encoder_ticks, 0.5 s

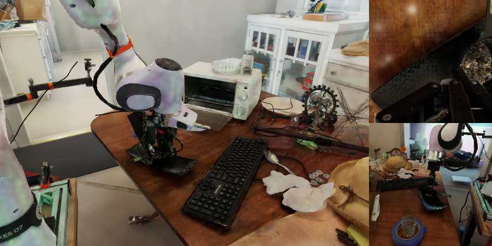R joints 13 7 11 -151 33 161 -14, 391 193 51, -2 22 -97, -11 97 23, 4. Camera 226 -481 542, 30 84 -46, 94 -34 -1
2200,2132,2178,330,2424,3879,1891,4

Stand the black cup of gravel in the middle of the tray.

2201,2139,2176,334,2422,3879,1899,32
